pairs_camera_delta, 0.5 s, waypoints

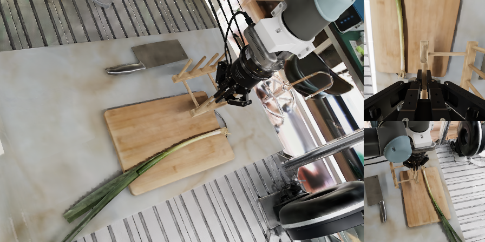R 100 -65 819, -40 39 83, -45 -87 19, 10. Camera 759, 40 -40 -83

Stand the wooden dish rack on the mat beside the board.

position x=+105 y=-39 z=+86 rotation rx=+1.2 ry=-1.2 rz=-2.5 grip=-10
